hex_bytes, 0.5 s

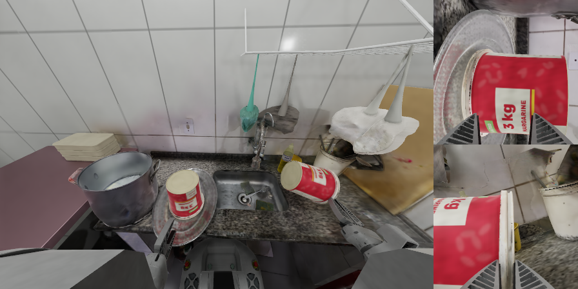R 516 508 313, 13 12 98, 94 29 -16, 13. L -177 526 219, 5 30 95, 2 -95 30, 55. Base. Camera 774, 0 54 84, 100 1 0

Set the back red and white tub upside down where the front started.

73E87A68181679FCAFFFF800800800800800800884800800800
